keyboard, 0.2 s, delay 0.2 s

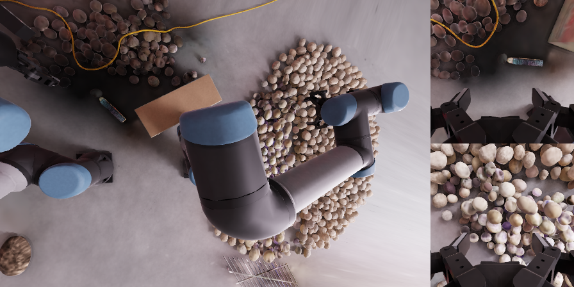R 541 599 94, 0 100 0, 23 0 -97, 85. L -348 545 172, 1 100 0, 75 -1 -66, 85. Camera 854, 23 97 -5, 97 -23 0

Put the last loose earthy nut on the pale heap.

esc
